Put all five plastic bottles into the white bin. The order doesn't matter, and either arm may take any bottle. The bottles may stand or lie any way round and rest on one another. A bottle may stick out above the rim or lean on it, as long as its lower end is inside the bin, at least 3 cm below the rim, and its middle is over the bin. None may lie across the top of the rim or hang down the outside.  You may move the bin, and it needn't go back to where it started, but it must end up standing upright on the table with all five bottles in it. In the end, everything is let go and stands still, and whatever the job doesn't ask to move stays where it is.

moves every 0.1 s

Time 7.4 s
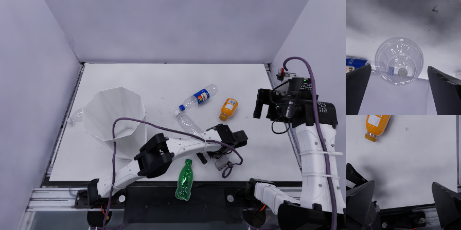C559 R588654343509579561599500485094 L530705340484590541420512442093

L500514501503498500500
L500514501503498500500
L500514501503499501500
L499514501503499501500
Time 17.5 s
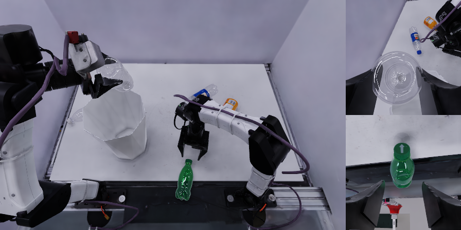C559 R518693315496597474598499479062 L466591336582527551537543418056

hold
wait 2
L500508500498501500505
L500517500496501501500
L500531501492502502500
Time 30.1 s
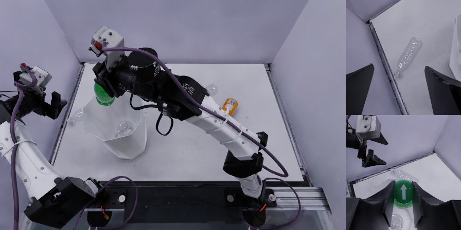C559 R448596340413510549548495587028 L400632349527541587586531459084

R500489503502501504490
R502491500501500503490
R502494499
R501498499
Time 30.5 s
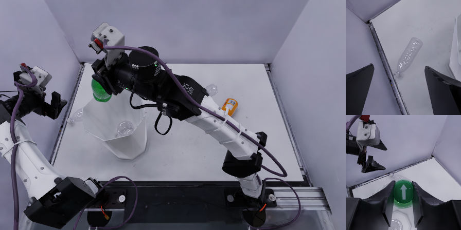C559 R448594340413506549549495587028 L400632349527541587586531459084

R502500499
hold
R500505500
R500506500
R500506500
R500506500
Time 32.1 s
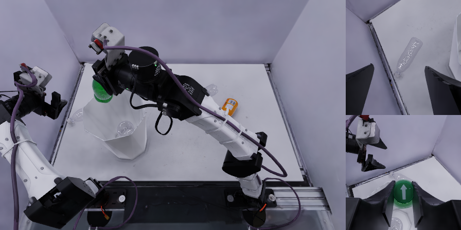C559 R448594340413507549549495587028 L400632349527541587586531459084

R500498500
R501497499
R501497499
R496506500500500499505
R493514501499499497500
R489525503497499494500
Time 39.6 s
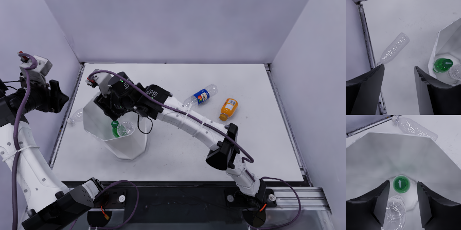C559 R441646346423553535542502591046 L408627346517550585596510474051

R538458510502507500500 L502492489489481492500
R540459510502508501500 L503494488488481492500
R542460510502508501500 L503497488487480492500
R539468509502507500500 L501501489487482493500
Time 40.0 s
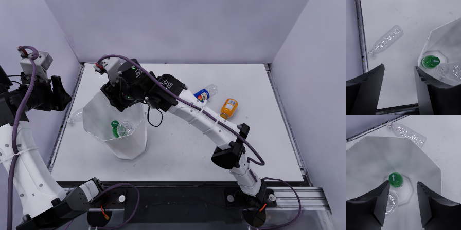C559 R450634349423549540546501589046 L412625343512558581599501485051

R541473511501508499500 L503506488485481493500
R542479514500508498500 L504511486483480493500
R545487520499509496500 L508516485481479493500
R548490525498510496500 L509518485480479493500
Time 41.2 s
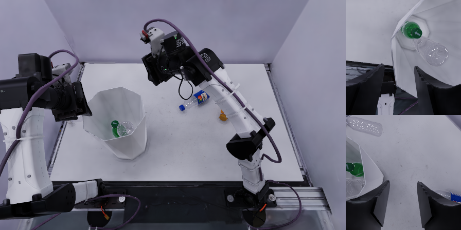C559 R482631372439556556568502573046 L425638333504587548597484520051

R514513516499504498500 L492494502501495504500
R514511517499504499500 L492494502501495504500
R514512517499504499500 L493495502501496503500
R512507515500504499500 L495499502500497502500
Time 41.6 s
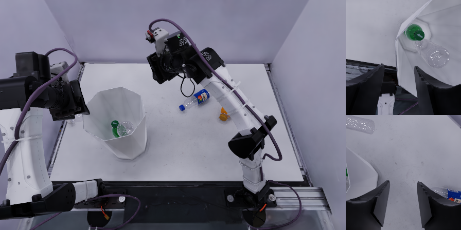C559 R485634377442558557571502570046 L423636333500587550596486524051

R509505511 L497501501
R507505509
R507506510501502499500
R508507510500503499500
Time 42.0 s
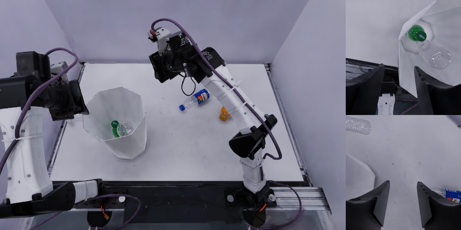C559 R487636379443559558572502569046 L423636334498587549596488525051

R509505509
R508503508
R507503506
R505501504
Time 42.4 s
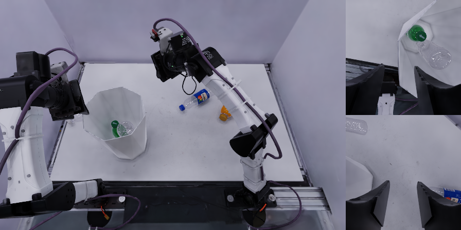C559 R488637381444559559573502568046 L423636334498587549596488525051

R503501503
R503501502
R503501502
R503501501
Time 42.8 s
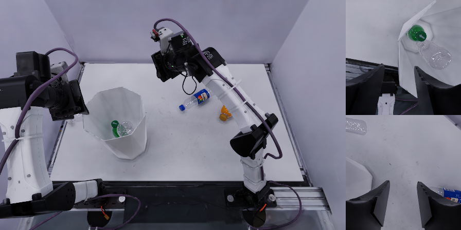C559 R489637381444559559574502568046 L423636334498587549596488525051

R502500501
hold
hold
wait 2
L501506499503500502500
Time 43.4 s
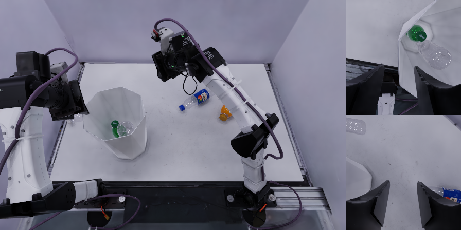C559 R489637381445559559574502567046 L423636334498587549596488525051

L501513498505500504500
L502524500506500504500
L501526504506499504500
L498521510506498503500
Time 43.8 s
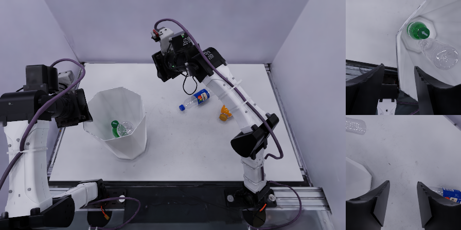C559 R489637381445559559574502568046 L424643331497586551597490523051

L497518515505498502500
L497517516504498501500
L498516513503498501500
L499514510503498500500
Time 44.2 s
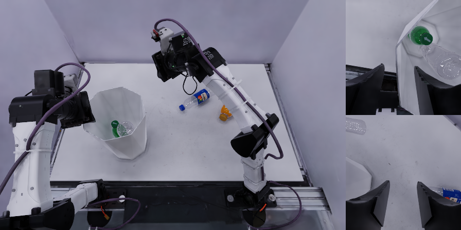C559 R489637381445559559574502568046 L424649333496586551597490523051

L499509508503498500500
L499508507503498500500
L499509506
L500511506
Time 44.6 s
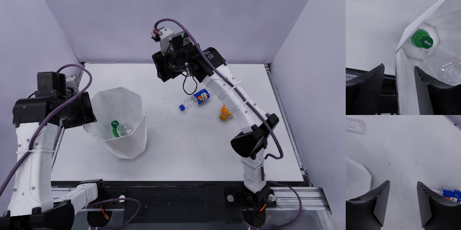C559 R489637381445559559574502568046 L424651334496585552597490524051

L500512505
L500508505
L499506504
L499503504
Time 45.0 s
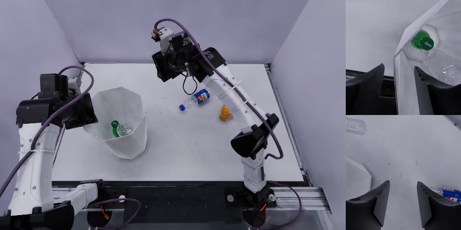C559 R489637381445559559574502568046 L424653335496585553597490524051

L499503503
L499503502
L499504502
L499503501
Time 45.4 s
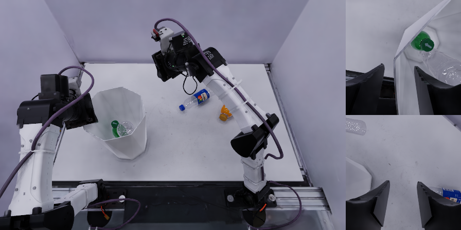C559 R489637381444558559574502568046 L424653335496585553596490524051

L499502501
hold
hold
hold
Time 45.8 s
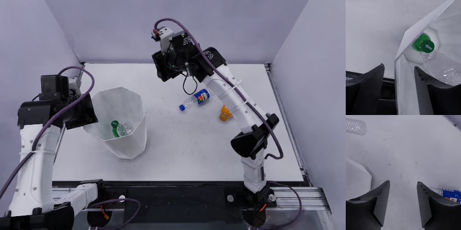C559 R489637381444558559574502568046 L424654336495584554596490525051

L500500500500501500460
L500500500500501500460
L500500500500501500461
L500500500500501500488
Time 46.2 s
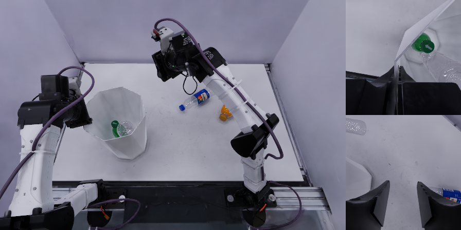C559 R489637381444558559574502568046 L423654336495584554596490525004

L500500500500501500495
L501500500
hold
hold
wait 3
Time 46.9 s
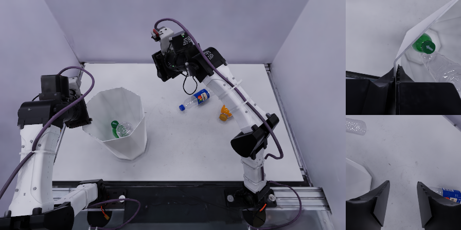C559 R489637381444558559574502568046 L423654336494584554596491525003

hold
R502508500500497496517 L502491499
R503515501501493491517 L501483498499499499499
R507525502501489485512 L501470498
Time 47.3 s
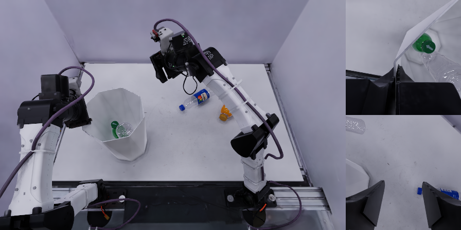C559 R489637381444558559573500569063 L423654335495585553597491524003

R510536503499485481500 L500458499
R512546503498483478500 L510454500503503499499
R514554503497481475500 L519458497503507499499
R515555501496480474500 L531472493501512499499
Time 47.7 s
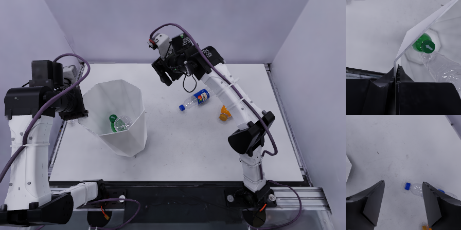C559 R493645383448567553560485579063 L426641336497584554598491519003

R515554499496479475500 L539483490499514499499
R516553499496479475500 L541492490499514499499
R518551499496479475500 L540494492500513499499
R518550499496479475500 L539494495502512499499
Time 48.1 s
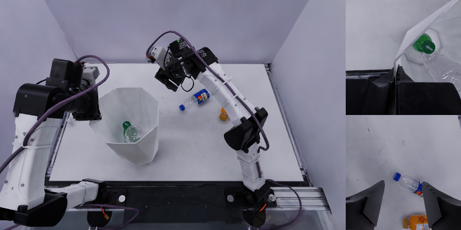C559 R497656384454577544540474588063 L440640332508586551600492498003

R518552500495478475500 L538495497503511498499
R520551500495478476500 L539498498503511498499
R522548500495478476500 L539500500502510498499
R523546499495478476500 L535504503502508498499
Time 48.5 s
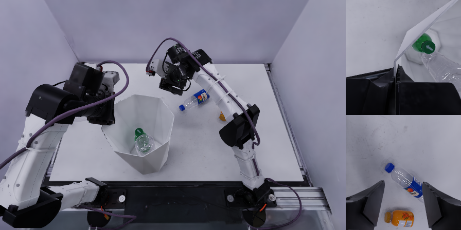C559 R501667386463586534517470594063 L452641329517586548598492479003

R522545498495478476500 L532505505503506498499
R521545497495478475500 L520502508503501497499
R522543497495479475500 L512497509504498497499
R521541496495479475500 L506494510504496496499
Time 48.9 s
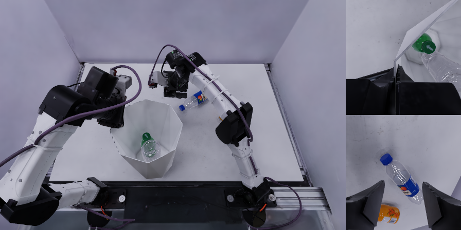C559 R505677387473593527492470595063 L458644328520587546596493472003

R521539494495479475500 L504494510504496496499
R519537492494478474500 L504494509504496497499
R517534490494479475500 L503494508503496497499
R515529490494484479500 L503494507503496497499
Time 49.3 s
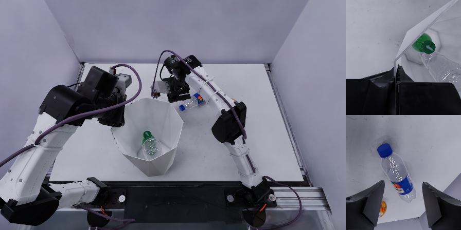C559 R509685388485596523470474592063 L458644329520586547596492474003

R512527486494485480500 L502495505503497498499
R509523485494486482500 L502496504502498498499
R508524484493487482500 L501496502
R509526484492489483500 L501497501
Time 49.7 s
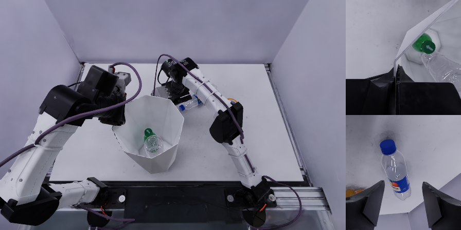C559 R509687387493597521457478587063 L459643330520585549597491476003

R510526485492489483500 L500498500
R510523485493489484500 L500498500
R509520485494489484500 L500498500
R508519485494492486500 L500498500
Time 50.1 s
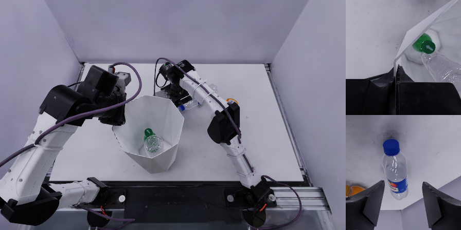C559 R510690387498598521448482583063 L459643330520585549597490476003

R508519484493494488500 L500498500
R509520484492496489500
R510520485492498489500
R510520485492498490500
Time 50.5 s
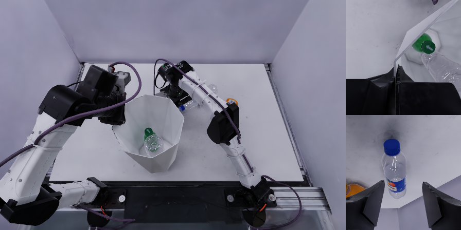C559 R510690387500598521445482582063 L459642330521584550597490476003

R510519486493498490500
R507514487494498492500
R506509490496499494500
R504506494497500497500
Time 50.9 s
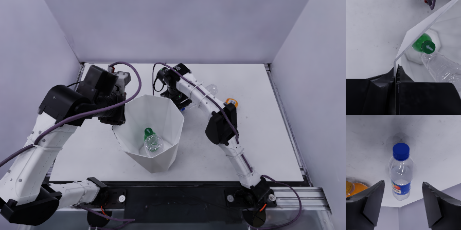C559 R511694384506598516443490582063 L459642330521584550597490476003

R503504497
R502502499
R501502500
R501501501
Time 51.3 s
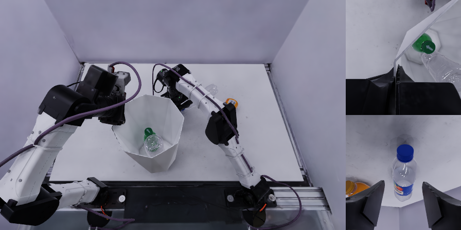C559 R512695383508599514443493582063 L459642330521584550597490476003

hold
R500498502
R499498502
R499498502
R499498502
R499498502
R498498501
R498498501
R498498501
R499498501
R499498501
R499499501
R498506501502501499500 L499505500
R497514502503501496500 L499509500
R497526503503502495500 L499516500
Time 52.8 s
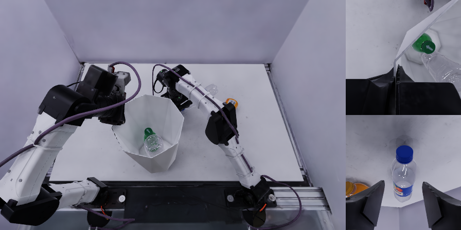C559 R512696383508598515443492582063 L459643330521584549597490476003

R497532503503503494500 L500521500
R497532501503503495500 L500518499
R497530501502502496500 L501515500
R498525502502502497500 L502513502
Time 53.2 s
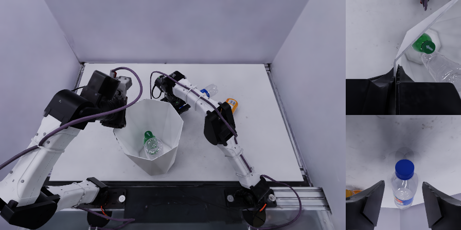C559 R511704384512598516444493582063 L459648330520585548597491476003

R499520503503502498500 L501514501
R500520502502501498500 L501513500
R501518499 L501510500
R500514500 L501510500
